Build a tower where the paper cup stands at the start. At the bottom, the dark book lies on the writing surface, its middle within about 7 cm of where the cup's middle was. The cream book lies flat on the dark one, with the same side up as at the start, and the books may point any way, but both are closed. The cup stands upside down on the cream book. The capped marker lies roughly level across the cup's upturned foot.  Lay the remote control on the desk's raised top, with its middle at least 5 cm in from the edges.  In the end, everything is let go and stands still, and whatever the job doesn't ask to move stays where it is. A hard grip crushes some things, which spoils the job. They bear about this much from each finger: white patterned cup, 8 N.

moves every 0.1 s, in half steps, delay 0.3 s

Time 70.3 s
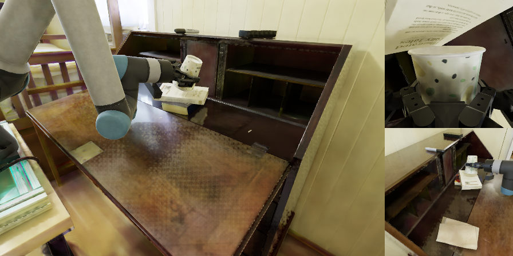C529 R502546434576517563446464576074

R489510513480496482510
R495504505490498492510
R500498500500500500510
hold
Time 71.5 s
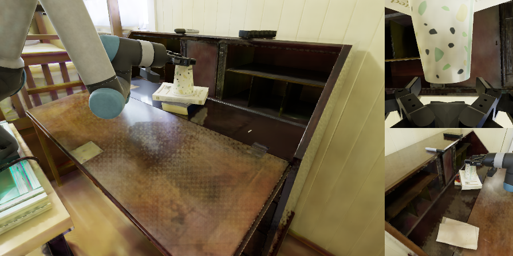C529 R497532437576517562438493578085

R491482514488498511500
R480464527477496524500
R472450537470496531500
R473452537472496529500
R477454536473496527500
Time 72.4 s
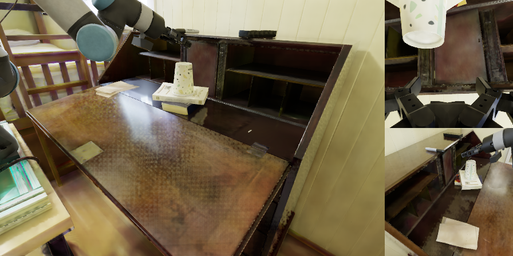C529 R492521444567547558437495577085

R487460534480496519500
R491464533482496519500
R493464532484498518500
R495468532483498516500
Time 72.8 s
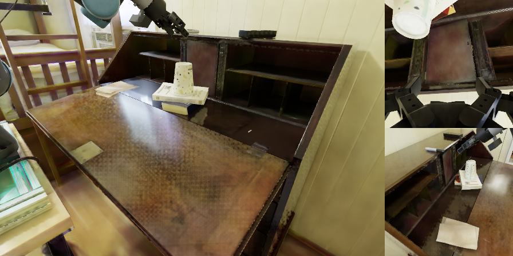C529 R489515450557565550436497577085

R495470532485498514500
R499474531487498513500
R500476529489498513500
R502480528490498510500
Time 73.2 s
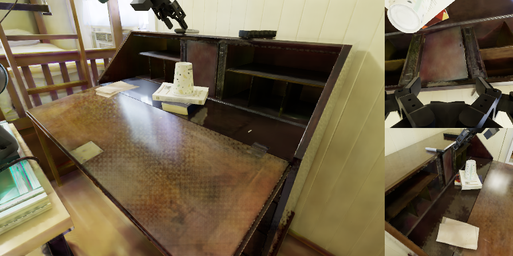C529 R487510456548576544435498576085

R505482530490498510500
R505484530490500510500
R505484530490500510500
R504482528490500509500
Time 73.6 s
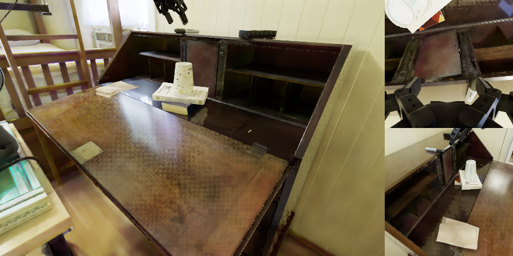C529 R487506460542582539434499575085

R504484528490498509500
R505482530490498510500
R505484530490498510500
R505484530490500510500
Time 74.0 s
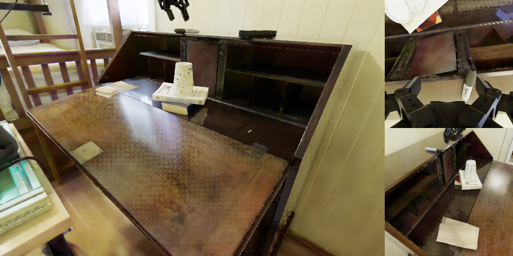C529 R488503466536587533434499575085

R504484528490500510500
R505484530490500510500
R505484530490498510500
R505484530490498510500
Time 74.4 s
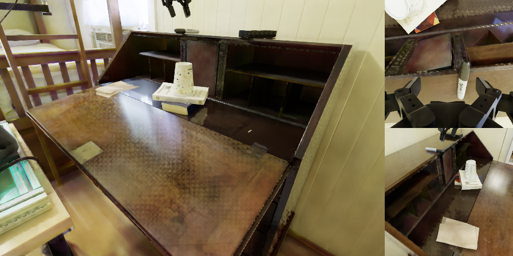C529 R488500470530591528433500574085

R504484528490498510500
R504484528490498510500
R505486530490498510500
R505484530490500510500
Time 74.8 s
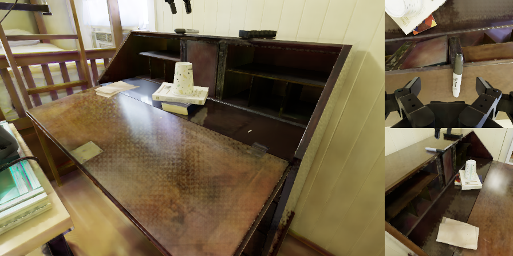C529 R489497475524595522432500574085

R505484530490500509500
R504484528490500509500
R504486528490498510500
R502490520495500507500
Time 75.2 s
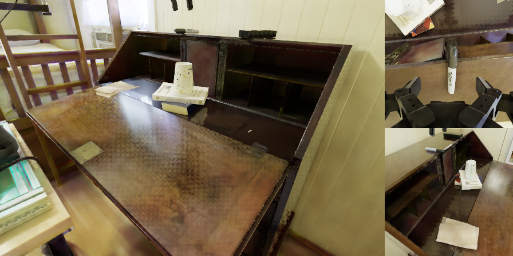C529 R490494480517597517432500573085

R500496510
hold
hold
hold
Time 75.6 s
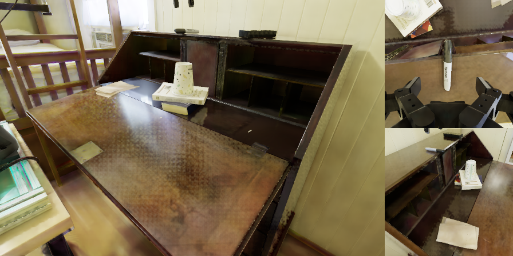C529 R491492484512599512431500573085

R503510503500500500460
R505520503500500500460
R507530505500502500460
R507532503498502500474
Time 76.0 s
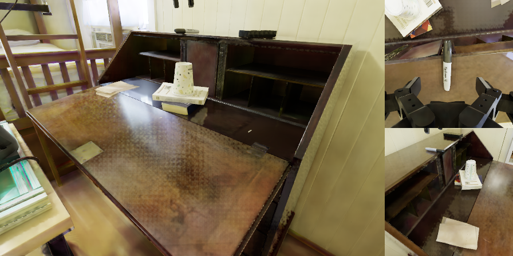C529 R491492484512598512432500573084

R507532505498502500490
R507534503
R507534505
R507534503500502500500
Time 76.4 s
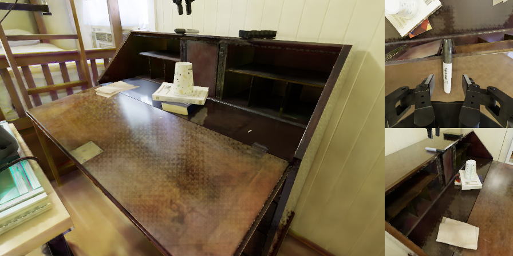C529 R492496485513598512432500573043

R507534503
R505536503
R505534503
R507536503
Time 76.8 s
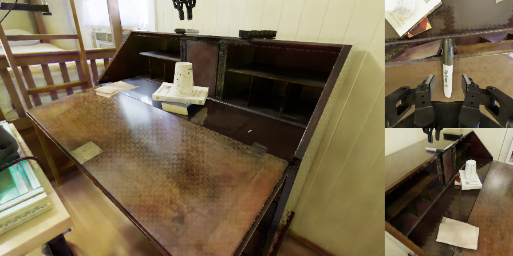C529 R493501485513598512433500574042

R507534503
R505532503
R505528503
R504526501
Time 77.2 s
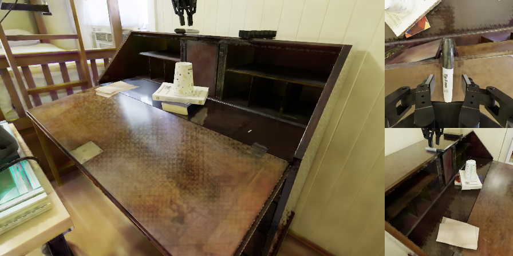C529 R493506486513598512433500574042

R502518502500500500460
R500512500500500500460
R502506500500500500460
R502502500498500500475
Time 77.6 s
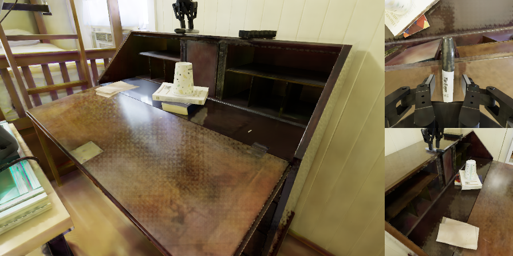C529 R494510486513598512433500574042

R490470476498500500483
R479438453500500500483
R465418426500500500483
R461422417
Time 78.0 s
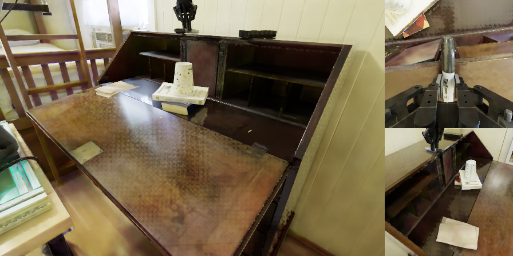C529 R494511486513598512433500574017

R456426407
R458424405
R472450439
R488478472
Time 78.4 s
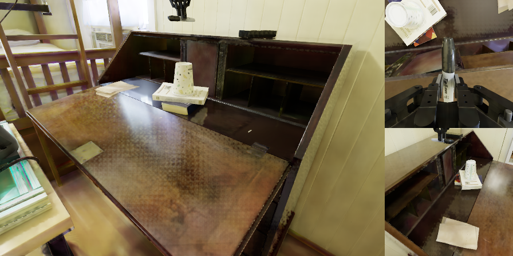C529 R488498474513599511433500574017

hold
hold
hold
hold
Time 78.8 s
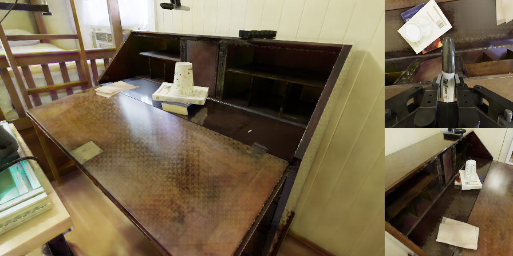C529 R484490464513599511433500574017

R508514488
R527554455
R545604410
R551642372
R540652360
R522636372
R508592410
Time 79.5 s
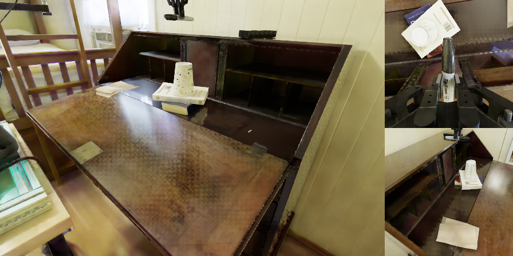C529 R489502454513599511433500574017

R502540456
R501508487
hold
hold
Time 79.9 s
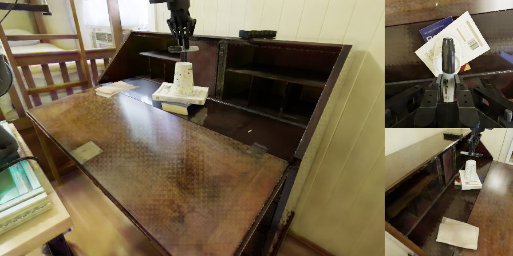C529 R493524434513599511433500574017

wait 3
R500508502
R500520502
R500530500
R500534500
R500534500
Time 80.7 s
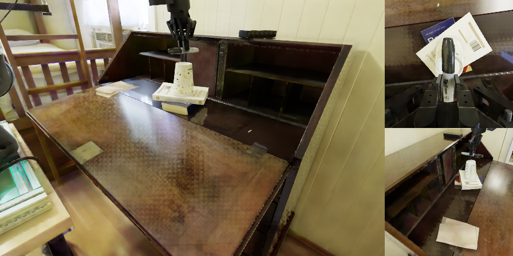C529 R493525433513599511433500574017

R500532500
R500526500
R498522500
R498516500500502502525
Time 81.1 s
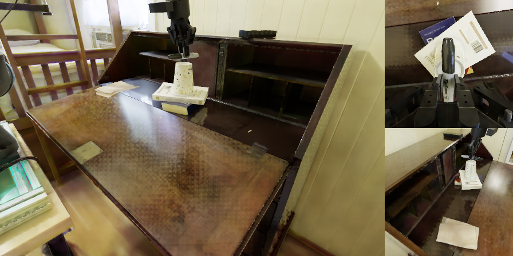C529 R493530433513598511433501574017

R498510500500502502525
R500506500500500502525
R500506500500500500516
R497472497500500500540
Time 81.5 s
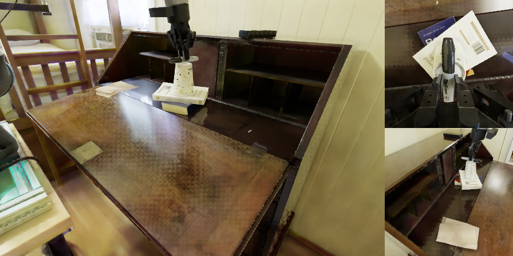C529 R493533433513598512433500574021

R492436494500500500540
R484406483500500500540
R478406476500500500529
R473408469500500500516
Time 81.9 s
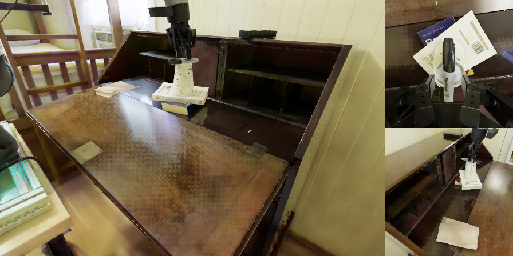C529 R492530433513598512433500575049

R473406469
R481438480
R494470491
hold
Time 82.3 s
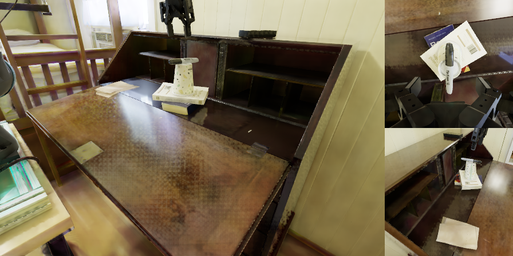C529 R489516429513598512433500575084

hold
hold
hold
hold
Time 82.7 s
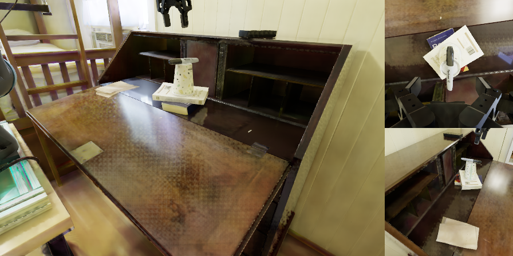C529 R487509427513598512433500575084

hold
hold
hold
hold
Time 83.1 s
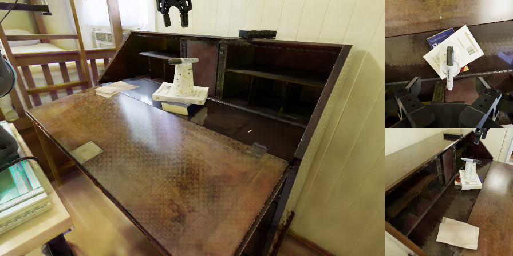C529 R487509427513598512433500574084

hold
hold
hold
hold
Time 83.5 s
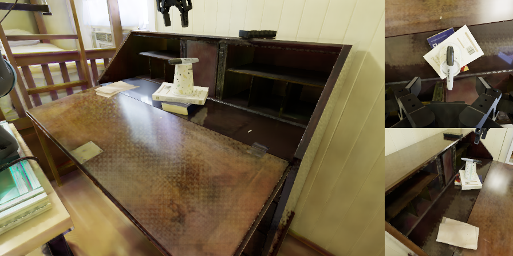C529 R487508427513598512433500574084

done
